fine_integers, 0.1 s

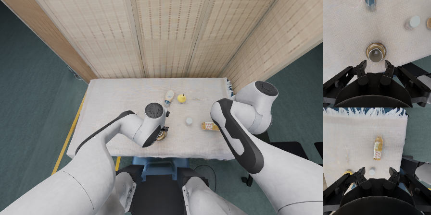R 430 -335 256, 0 1 -100, -100 -9 0, 78. L 364 26 181, 0 0 -100, -33 -95 0, 59. Camera 223 -11 875, 38 3 -92, 5 -100 -1
43016,-33518,25552,-23200,21122,89,7809,36394,2558,18102,30969,-5190,11,5950

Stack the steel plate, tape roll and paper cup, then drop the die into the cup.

done
